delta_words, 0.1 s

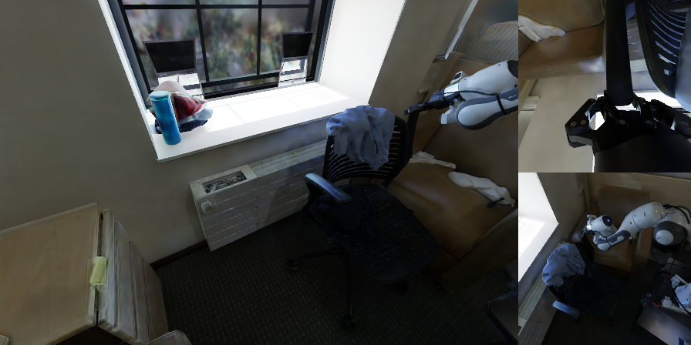R 707 399 899, -18 70 69, -96 2 -27, 53. Camera 488, 1 65 76, 100 -1 0

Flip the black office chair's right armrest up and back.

R left 5 down 28 away 18 tipnear 2 close 39
